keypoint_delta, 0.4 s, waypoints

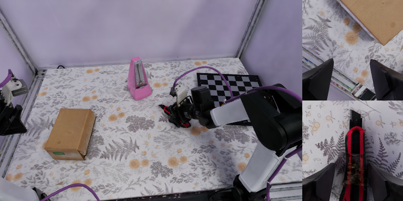R 99 697 498, -60 58 55, 68 1 73, 57. L -436 534 354, 42 82 39, 69 0 -73, 59. Camera 717, 0 77 64, 100 1 0

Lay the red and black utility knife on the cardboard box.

R500503504496497501504495507 L500500500503500496497500503
